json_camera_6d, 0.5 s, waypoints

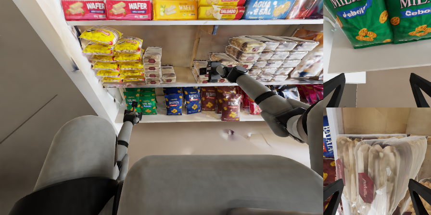R 336 -246 700, -11 -15 98, -6 -99 -15, 89. L -231 56 813, -15 -6 99, 97 18 16, 89. Base. Camera 415, 0 -70 -72
{"right": {"position": [0.336, -0.246, 0.700], "rotation": [-0.992, 0.079, -0.095, -0.064, -0.986, -0.155], "gripper": 0.089}, "left": {"position": [-0.231, 0.056, 0.813], "rotation": [0.188, -0.982, -0.033, 0.971, 0.180, 0.159], "gripper": 0.089}, "base": [0.000, 0.000, 0.000]}

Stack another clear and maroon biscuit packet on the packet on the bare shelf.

{"right": {"position": [0.337, -0.236, 0.708], "rotation": [-0.992, 0.084, -0.091, -0.071, -0.987, -0.146], "gripper": 0.090}, "left": {"position": [-0.231, 0.056, 0.813], "rotation": [0.189, -0.982, -0.032, 0.970, 0.181, 0.160], "gripper": 0.089}, "base": [0.000, 0.000, 0.000]}
